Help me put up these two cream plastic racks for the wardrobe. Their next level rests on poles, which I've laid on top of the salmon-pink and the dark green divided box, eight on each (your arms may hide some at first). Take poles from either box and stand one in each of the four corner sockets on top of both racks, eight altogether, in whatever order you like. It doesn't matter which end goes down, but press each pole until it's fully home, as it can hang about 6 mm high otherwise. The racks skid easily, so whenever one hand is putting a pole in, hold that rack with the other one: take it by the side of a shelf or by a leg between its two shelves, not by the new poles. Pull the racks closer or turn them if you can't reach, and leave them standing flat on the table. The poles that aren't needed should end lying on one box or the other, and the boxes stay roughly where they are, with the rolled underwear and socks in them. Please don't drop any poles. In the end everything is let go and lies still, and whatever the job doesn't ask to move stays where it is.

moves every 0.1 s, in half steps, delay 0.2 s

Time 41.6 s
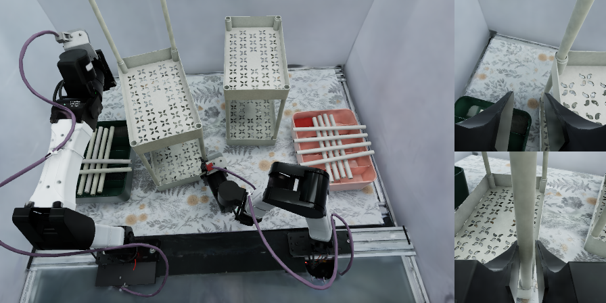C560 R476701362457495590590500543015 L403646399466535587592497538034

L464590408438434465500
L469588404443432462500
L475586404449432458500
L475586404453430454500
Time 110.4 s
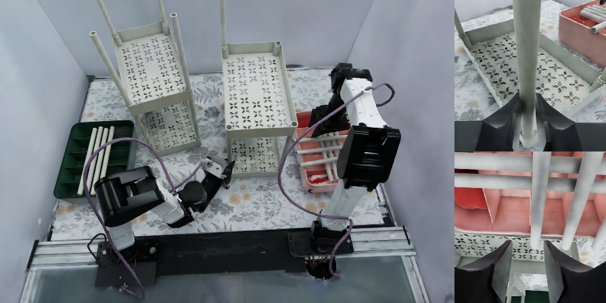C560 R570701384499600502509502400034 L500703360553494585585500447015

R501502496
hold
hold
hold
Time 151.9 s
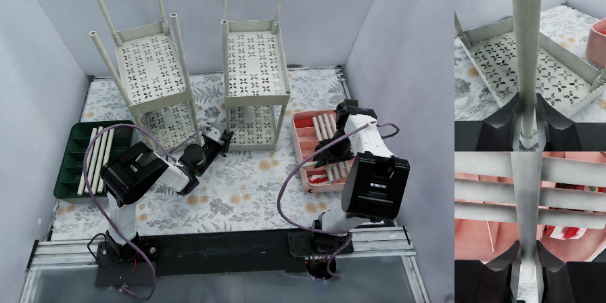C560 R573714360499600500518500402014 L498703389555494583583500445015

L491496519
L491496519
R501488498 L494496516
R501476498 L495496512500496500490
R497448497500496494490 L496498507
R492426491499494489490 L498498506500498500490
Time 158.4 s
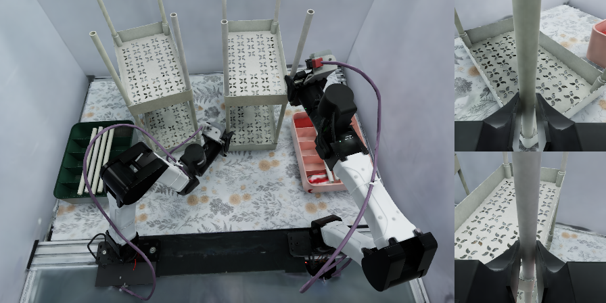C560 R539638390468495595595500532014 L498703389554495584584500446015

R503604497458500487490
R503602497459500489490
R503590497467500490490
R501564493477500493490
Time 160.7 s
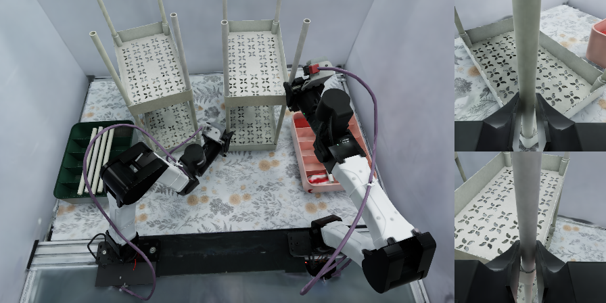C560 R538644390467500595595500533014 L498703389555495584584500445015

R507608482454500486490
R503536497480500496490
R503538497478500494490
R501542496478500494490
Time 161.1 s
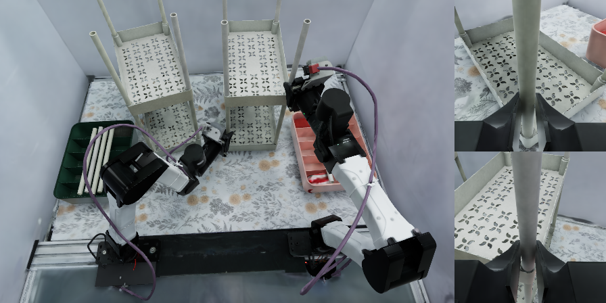C560 R539644390467500595595500533014 L498703389555495584584500445015

R500542497478500494490
R500544497480500493490
R501546498478500494490
R501546498480500493490
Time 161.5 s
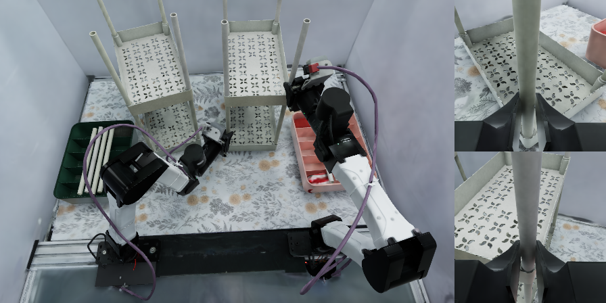C560 R539644390467501595595500533014 L498703389555495584584500445015

R501546498478500494490
R498546499478500494490
R498522499493500499490
R499496502506500502490
R500498503506500502521
R499506504502500501521
R498506506499500502519
R498478506507500504500
R498466506512500505500
R498466506512500505500
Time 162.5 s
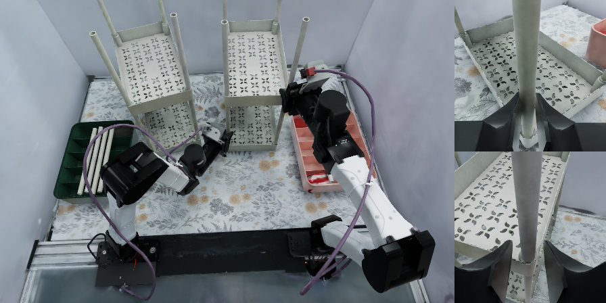C560 R539650390468506594595500532034 L498703389555495584584500445015

R496466505512500505500
R502464494512500505500 L500500500500500500528
R506462481510500504500 L501500498500500500528
R516456453510500504500 L495500490500500500526
R523452427510500504500 L496488478504502495500
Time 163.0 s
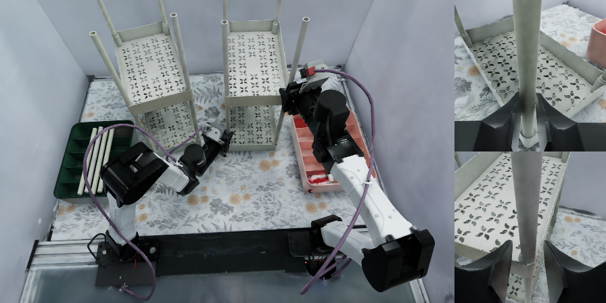C560 R538649390468505594595500533034 L497705389553497585585500447040

R530450407506500502500 L484480454507504495500
R533460401 L476466437509506492500
R529476414 L469438423513506488500
R527480426493500499500 L469406423520506483500
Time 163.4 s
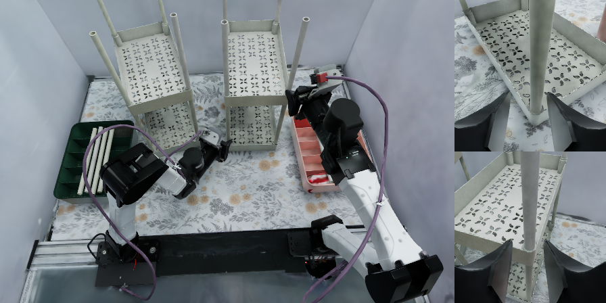C560 R543640376467498595595500533034 L490714383551508586586502449042

R522478445 L479392429523508480500
R515474458 L483396437523508480500
R509484474 L491412455519508482500
R504488483 L499428465515506486500
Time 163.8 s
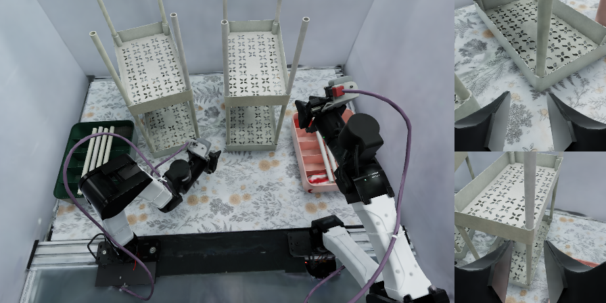C560 R546638369468499595595500532034 L483707373551504586586502449042

R503484487 L508444478513508488500
R505478488 L514458483511508491500
R504474490 L518468489509508492500
R504474490506500502500 L519466490509508492500
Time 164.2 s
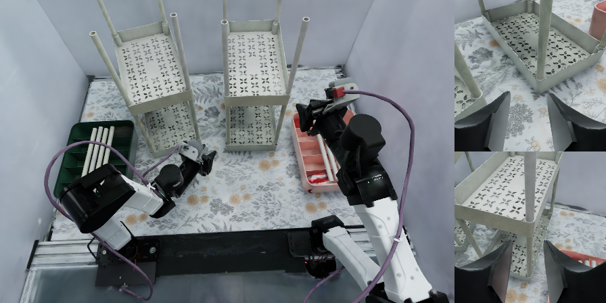C560 R546639368467503595595500533034 L481702370551500586586501449042

R504474490506500502500 L519466490509508492500
R504482493 L519466490509508492500
R503494497 L518466492509508492500
R500502500 L514468493508506491500
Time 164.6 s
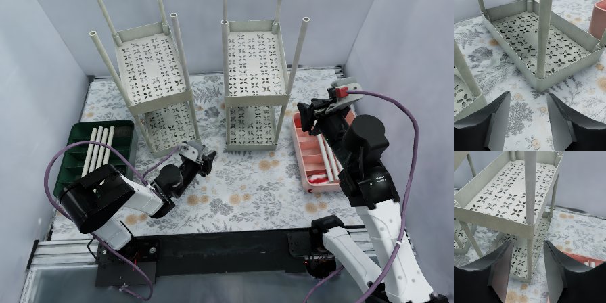C560 R546636366467499595595500533034 L481702370552500586586501448042

R499504502 L510472498507504492500
R499504502 L508480499505504494500
L506488500
L506492500
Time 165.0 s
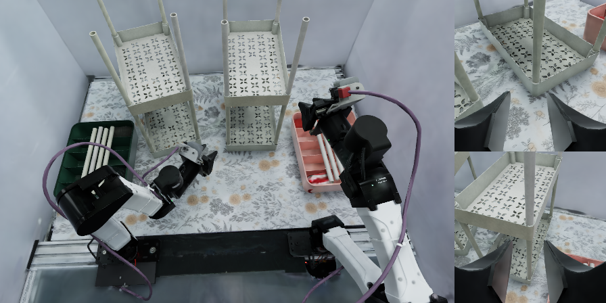C560 R547636366467500595595500533034 L482699369553497585585501447042

L504496501
hold
hold
hold
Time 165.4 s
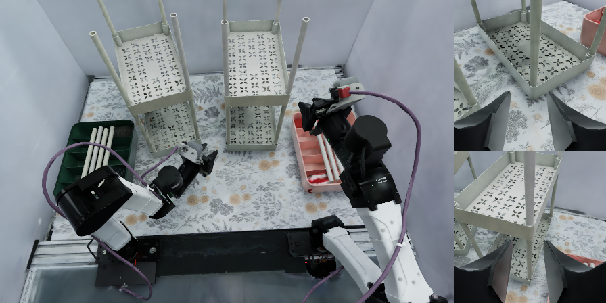C560 R547636366467500595595500533034 L483698369554495584584500446042

hold
hold
hold
L499504502
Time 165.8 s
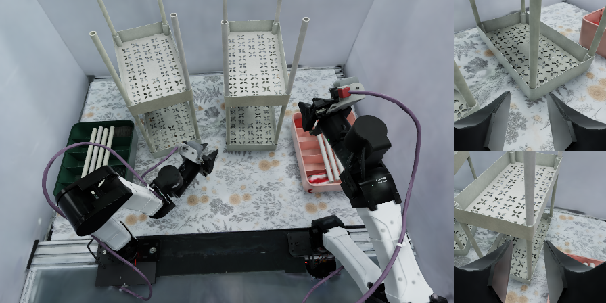C560 R547636366467500595595500533034 L483698369554495584584500446042

hold
hold
L499504502
L500504500
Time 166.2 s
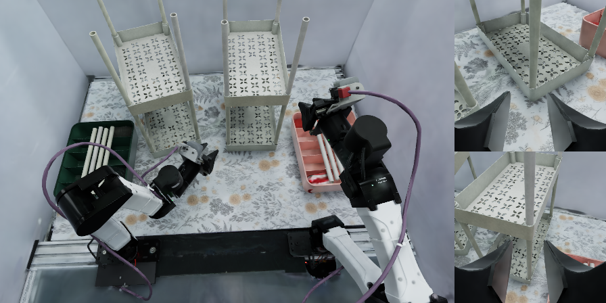C560 R547636366467500595595500533034 L483698369554495584584500446042

L500504500
hold
L499504502
hold
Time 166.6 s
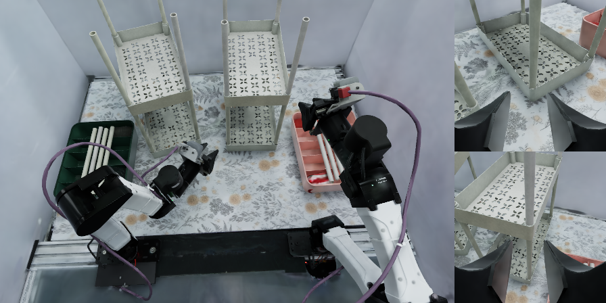C560 R547636366467500595595500533034 L483698369554495584584500446042

hold
L500504500
L500504500
L500504500
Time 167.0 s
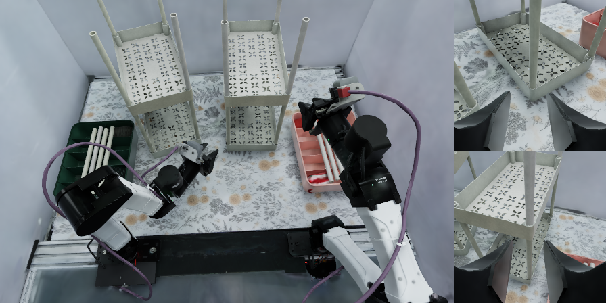C560 R547636366467500595595500533034 L483697369554495584584500446042

L500504500
L500504500
done
